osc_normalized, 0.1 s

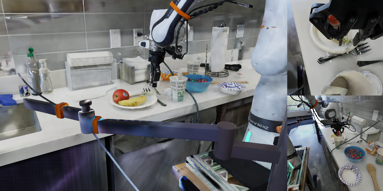R 494 176 89, 15 1 -99, 95 -29 14, 38. Camera -457 657 415, 86 -38 -34, -41 -91 0

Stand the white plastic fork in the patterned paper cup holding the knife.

[0.004, 0.003, -0.013, -0.008, -0.001, 0.004, 0.29]
